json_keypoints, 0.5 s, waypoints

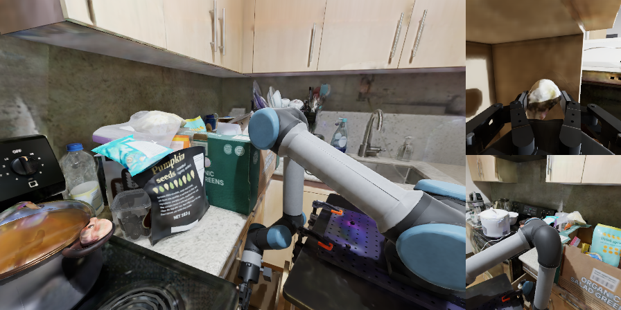R 404 225 213, -20 84 -51, -8 50 86, 47. Camera 220 575 885, 50 -81 -31, -85 -53 1
{"arm": {"points": [428.3, 124.3, 274.0, 407.2, 208.3, 184.4, 401.5, 241.8, 242.3]}}

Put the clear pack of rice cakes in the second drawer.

{"arm": {"points": [417.5, 136.1, 239.1, 387.5, 193.3, 132.5, 379.7, 239.5, 180.8]}}
